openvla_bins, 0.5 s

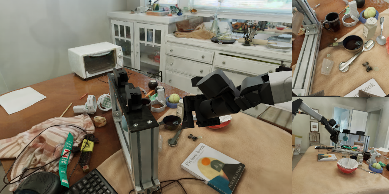R 163 103 625, -35 24 90, 93 -2 37, 68. Camera 576, -1 -86 -51

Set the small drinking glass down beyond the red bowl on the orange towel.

95 142 147 126 134 136 233
